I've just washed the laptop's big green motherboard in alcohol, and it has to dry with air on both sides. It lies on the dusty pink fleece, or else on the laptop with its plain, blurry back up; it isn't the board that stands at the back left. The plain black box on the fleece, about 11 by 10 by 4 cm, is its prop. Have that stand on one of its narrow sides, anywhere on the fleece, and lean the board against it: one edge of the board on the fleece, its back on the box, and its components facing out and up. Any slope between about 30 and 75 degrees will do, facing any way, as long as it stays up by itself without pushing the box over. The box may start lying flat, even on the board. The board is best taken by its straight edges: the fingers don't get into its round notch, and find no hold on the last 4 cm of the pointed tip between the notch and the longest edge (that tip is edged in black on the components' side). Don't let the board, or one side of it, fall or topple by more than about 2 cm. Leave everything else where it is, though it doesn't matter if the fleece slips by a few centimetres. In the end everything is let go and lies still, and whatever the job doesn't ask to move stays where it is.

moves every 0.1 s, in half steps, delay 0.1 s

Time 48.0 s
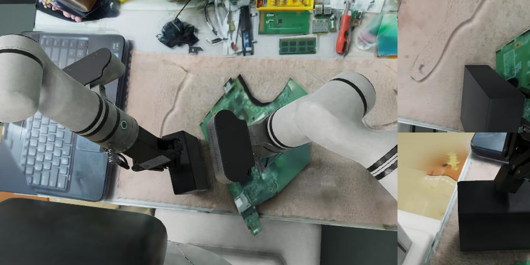C576 R465703264443581488479500598043e547636234 L450683259530591472593479530000e382635269

R511494502 L494492501e494488510
R506504499 L492502502e491492506
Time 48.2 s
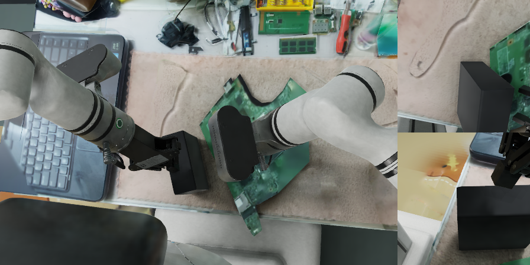C576 R466702265443581488479500598043e548635235 L450682259530591472593478529000e382633270

R504502499 L494502501
R504502499 L494502501
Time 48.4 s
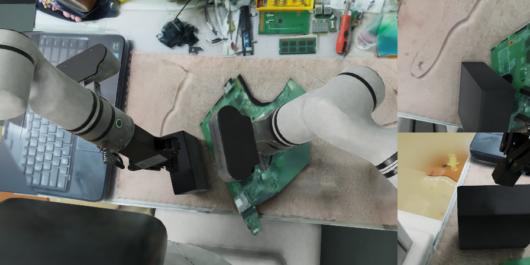C576 R466702265443581488479500598043e548635235 L450682259530591472593478529000e382633270

R504502499 L496500501
hold
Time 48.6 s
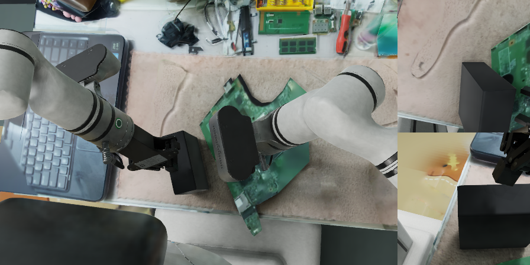C576 R466702265443581488479500598043e548635235 L450682259530591472593479529000e382633270

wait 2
R501500496495506495500 L491496506500500500514
R502496491490510490500 L485490514500500500507
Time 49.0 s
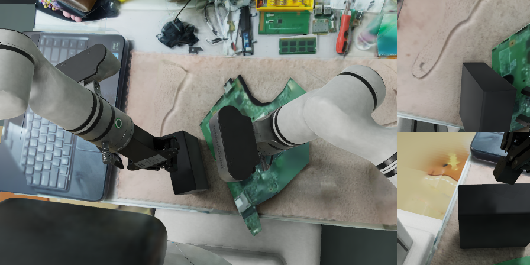C576 R467702264444582488482502598043e548635235 L449682260529592472593479529002e381632271

R505492485483516485500 L468478521500500500514
R506490480477522480500 L456470522500500500510
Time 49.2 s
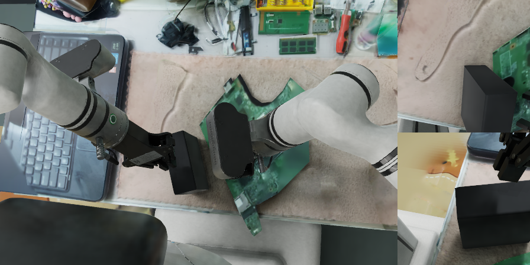C576 R467702263447584486486508599043e547635237 L447680261529591472593479529009e380631271

R507490474477524476500 L447470518500500500520e447464509
R506488472478524476500 L445470512500500500514e440460507
